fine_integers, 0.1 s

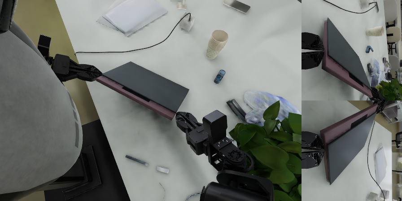R 373 -41 127, -9 82 -57, 99 10 -1, 0. L 156 225 127, 85 -25 -47, -29 -96 -1, 0. Camera 205 -188 706, 15 37 -92, 93 -37 0
37314,-4089,12728,-15424,-17009,-8055,0,15590,22510,12730,25462,-3785,15363,0

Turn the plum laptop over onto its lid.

36739,-1974,14605,-14797,-16908,-8130,0,17069,21681,15204,24855,-3833,15814,0
